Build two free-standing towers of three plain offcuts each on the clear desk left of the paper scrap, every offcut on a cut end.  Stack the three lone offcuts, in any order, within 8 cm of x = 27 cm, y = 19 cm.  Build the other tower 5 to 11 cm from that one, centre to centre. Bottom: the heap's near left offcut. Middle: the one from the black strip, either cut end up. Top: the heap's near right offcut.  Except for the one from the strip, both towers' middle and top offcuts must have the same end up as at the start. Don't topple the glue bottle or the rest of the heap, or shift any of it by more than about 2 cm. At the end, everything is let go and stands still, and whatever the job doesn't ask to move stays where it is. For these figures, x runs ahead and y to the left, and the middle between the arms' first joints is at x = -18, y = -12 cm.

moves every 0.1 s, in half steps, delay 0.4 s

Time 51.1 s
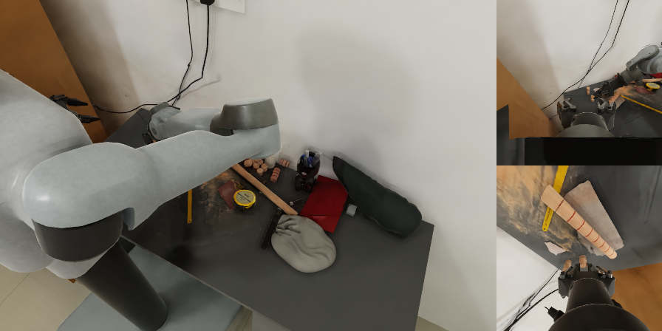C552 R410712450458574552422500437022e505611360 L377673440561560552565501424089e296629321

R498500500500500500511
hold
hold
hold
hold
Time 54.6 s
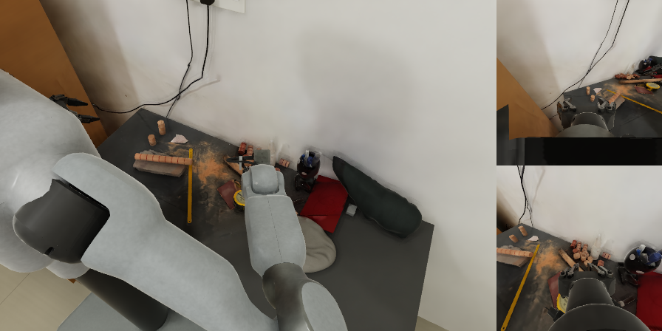C552 R510707407497572569600500504029e518624269 L377673440561560552565501424089e296629321

Re506492503
R504500499
R504500499
hold
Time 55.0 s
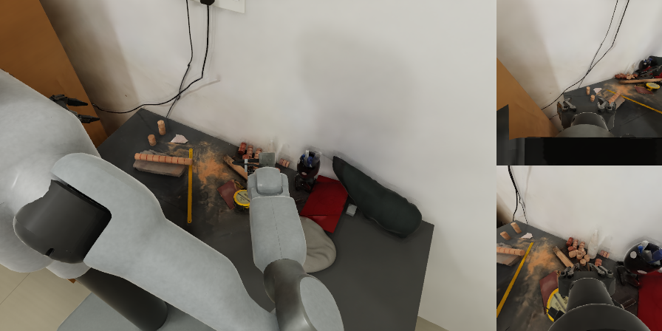C552 R511712410497572569600500504029e518627271 L377673440561560552565501424089e296629321

hold
hold
hold
hold
R500504502
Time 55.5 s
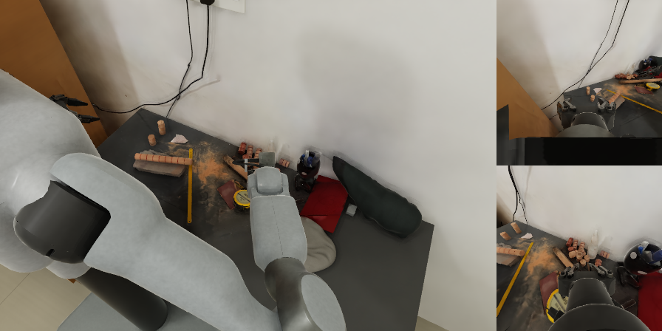C552 R511712410498572569600500504029e518626272 L377673440561560552565501424089e296629321

R499508506
R497508508
R497508510
R496510512
R497508510e506496513
R497508510e508494513
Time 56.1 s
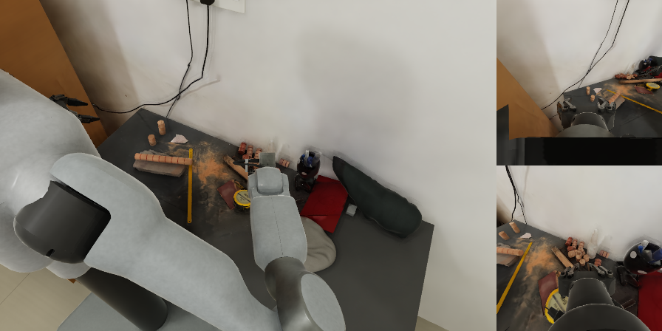C552 R511713410498573569600500503029e518627273 L377673440561560552565501424089e296629321

R500506510
R500506510
R497506510
R497508510
